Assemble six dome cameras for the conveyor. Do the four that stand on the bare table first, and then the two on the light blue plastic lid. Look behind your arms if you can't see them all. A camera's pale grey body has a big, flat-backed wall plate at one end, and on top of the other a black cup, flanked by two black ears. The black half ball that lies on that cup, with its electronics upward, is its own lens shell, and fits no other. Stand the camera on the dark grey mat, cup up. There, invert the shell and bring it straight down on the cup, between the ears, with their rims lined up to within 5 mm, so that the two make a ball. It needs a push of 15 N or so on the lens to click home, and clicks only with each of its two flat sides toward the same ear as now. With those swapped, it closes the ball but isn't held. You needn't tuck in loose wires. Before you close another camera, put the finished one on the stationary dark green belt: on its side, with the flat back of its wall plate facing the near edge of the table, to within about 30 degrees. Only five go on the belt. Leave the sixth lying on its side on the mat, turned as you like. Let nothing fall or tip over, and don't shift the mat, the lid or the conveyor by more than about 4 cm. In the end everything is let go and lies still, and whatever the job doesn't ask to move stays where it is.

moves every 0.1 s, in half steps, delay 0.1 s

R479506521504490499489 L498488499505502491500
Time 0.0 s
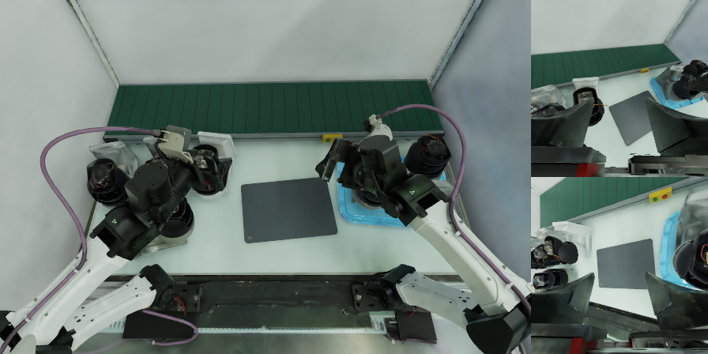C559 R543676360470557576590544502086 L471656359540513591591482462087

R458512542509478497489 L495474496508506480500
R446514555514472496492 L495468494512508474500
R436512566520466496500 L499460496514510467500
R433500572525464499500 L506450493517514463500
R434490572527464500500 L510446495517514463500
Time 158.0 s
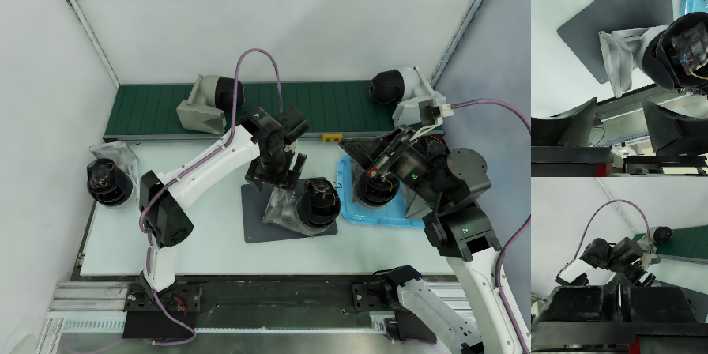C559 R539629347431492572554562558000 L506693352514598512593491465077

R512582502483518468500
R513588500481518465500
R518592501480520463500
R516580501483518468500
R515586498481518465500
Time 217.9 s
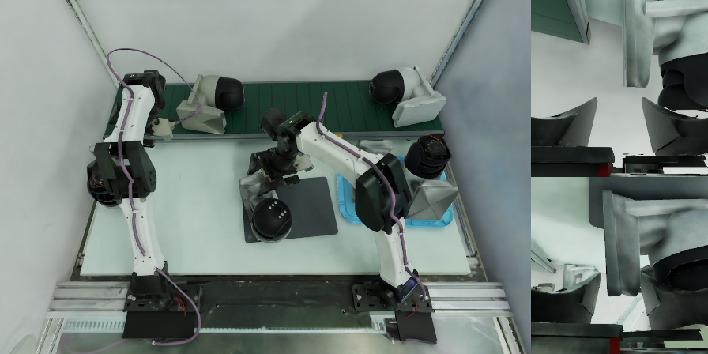C559 R494707367464593494540510409065 L387694402434575498520516403075

R501522498495500496500
R502516501
R502504501
R502496501
R501496502
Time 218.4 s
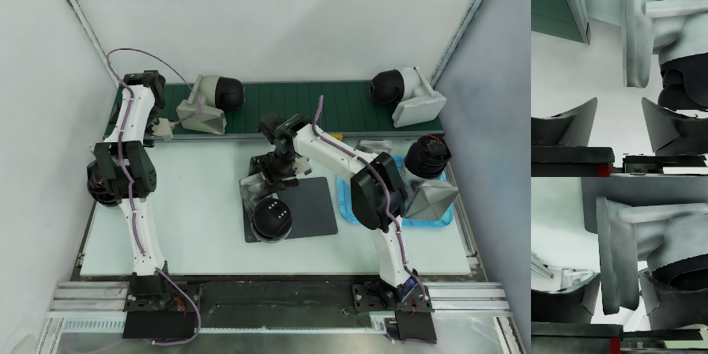C559 R494710366466594492540506408065 L387694402434575498520516403075

R501496502
R501496502
R501496502
R501496502
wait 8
R500498500500500500460
R500498500500500500460
R500498500500500500460
R501498498500500500460
R501498496499500498460
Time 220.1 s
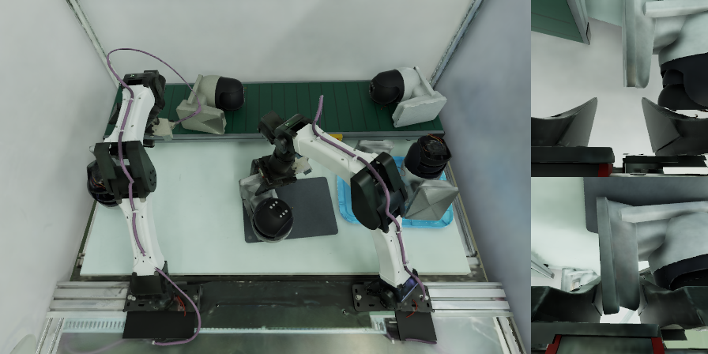C559 R493710366466594492540507409043 L387694402434575498520516403075

R501498496499500498460
R502476499
R500456500
R500436500
R496422499501498504490
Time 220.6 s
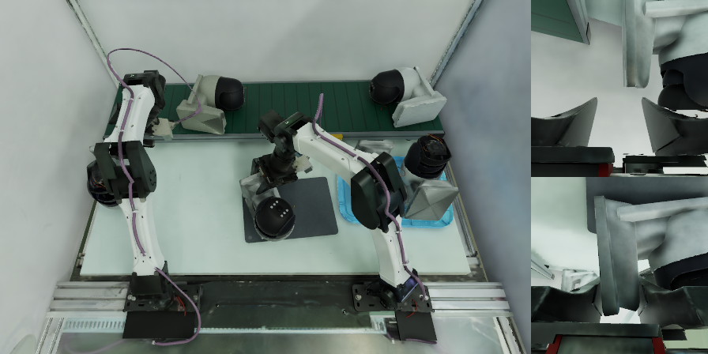C559 R494708367468595494540507409042 L387694402434575498520516403075

R499418504509490505490
R503422509515480505490
R508434515525470501490
R510446522531462501490
R515458527535460500490
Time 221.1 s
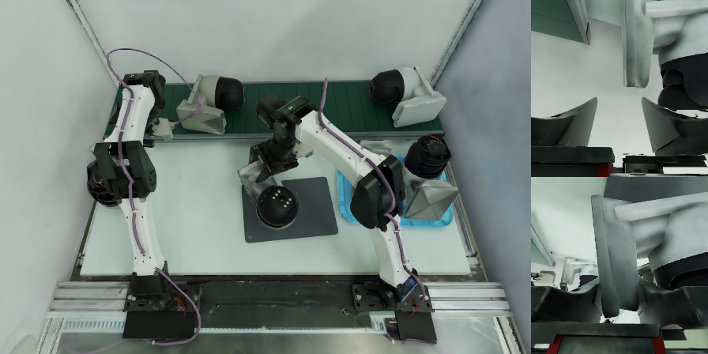C559 R494695369468595500548516414042 L387694402434575498520516403075

R516462532537458501490
R514458538541458502490
R511452541544456505490
R506448543548456506490
R503444547550454507490
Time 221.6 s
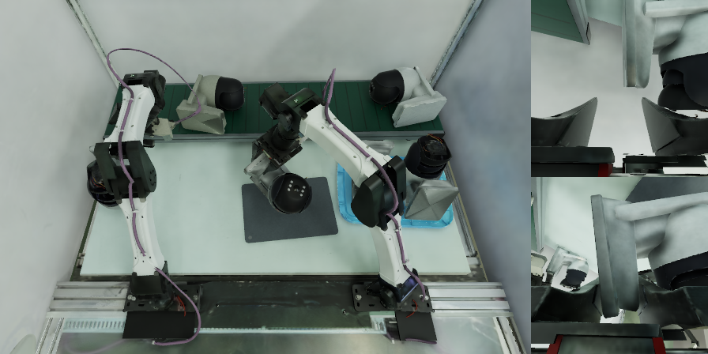C559 R498692374469595510567529432042 L387694402434575498520516403075

R501434552555456510490
R498426554559456513490
R497422558561456514490
R498416556562456515490
R498410554565456513490
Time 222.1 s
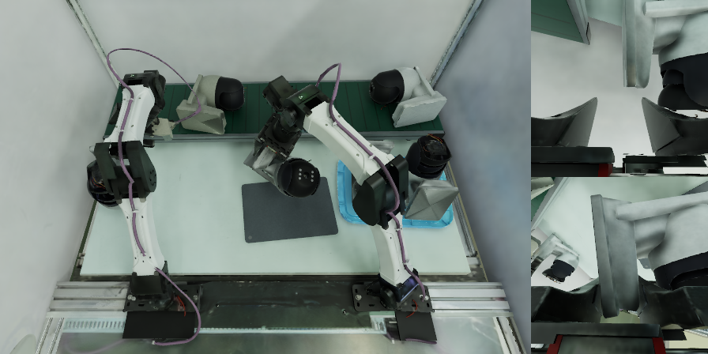C559 R499691380465592520581540457042 L387694402434575498520516403075

R499404552569456514490
R497400551570456517490
R497400553570456517490
R493398558571456519490
R489396559573456520490
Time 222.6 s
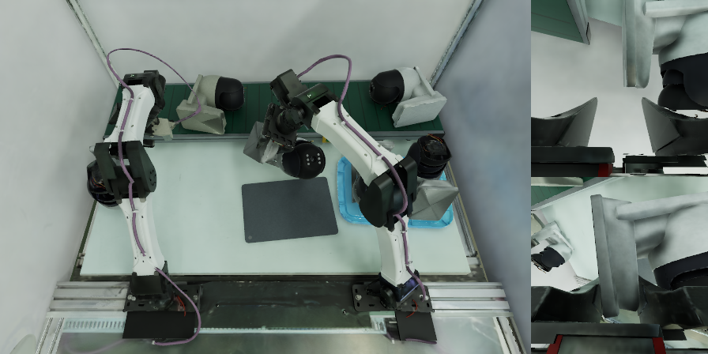C559 R501687386458586531588547488042 L387694402434575498520516403075

R487396559575454520490
R483390557577454521490
R482384561579454524490
R480380565580452524490
R482380568582452525490
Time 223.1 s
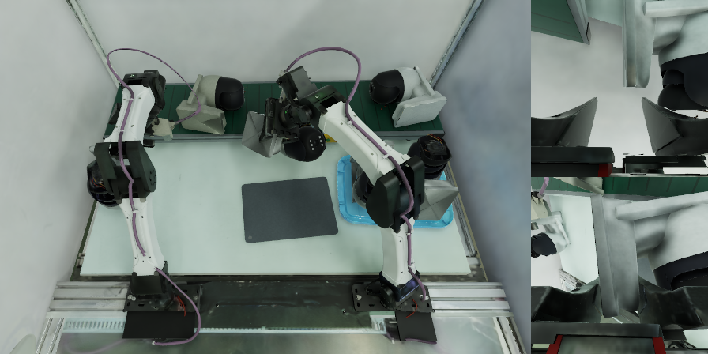C559 R502686392448577537586548519042 L387694402434575498520516403075

R481380570584452525490
R481384571584450525490
R480384573587450524490
R480390580589448525490
R480404586589448523490
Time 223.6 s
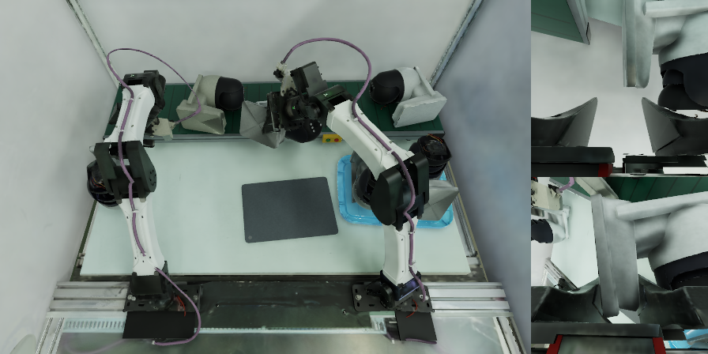C559 R504684401436566540575544549042 L387694402434575498520516403075

R482432595584446521490
R482456603580448518490
R476466593571456515490
R477468591569458514490
R475450591570458517490
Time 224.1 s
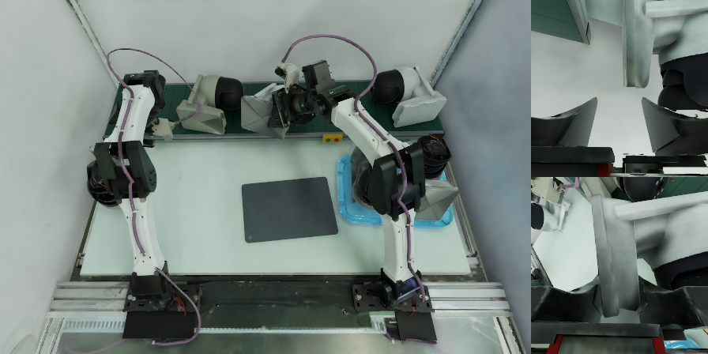C559 R506691412426557535561535571042 L387694402434575498520516403075

R475432599577458521490
R474418594575462522490
R480428586570466519490
R481428576564468517490
R477426568564470517490
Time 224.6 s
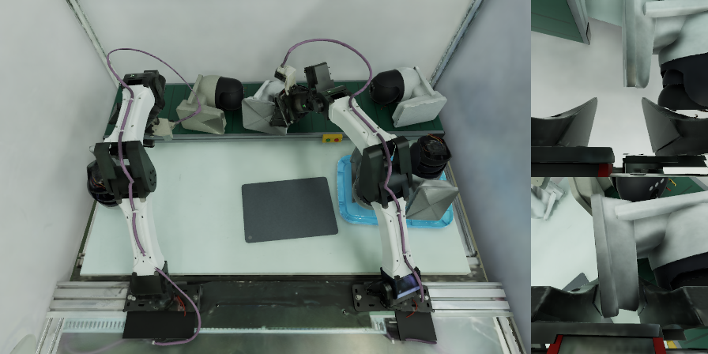C559 R507700422420552531549526583042 L387694402434575498520516403075

R478426560559472518490
R478424552556474517490
R478422552551476517490
R481422549549478517490
R482422545547480516490
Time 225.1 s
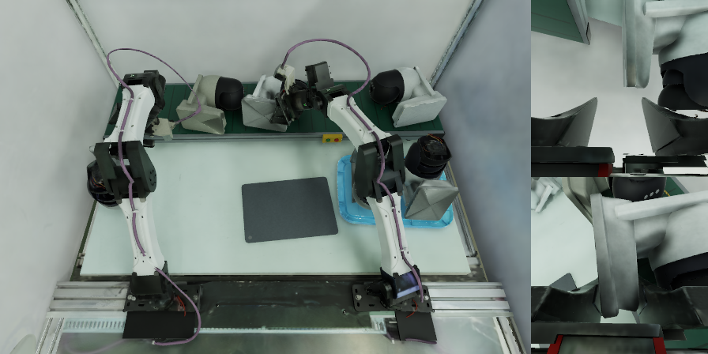C559 R506703428417549528541519589042 L387694402434575498520516403075

R484424541547480516490
R484424541545480516490
R482424539545482516490
R483422535543484515490
R483420528542486515490
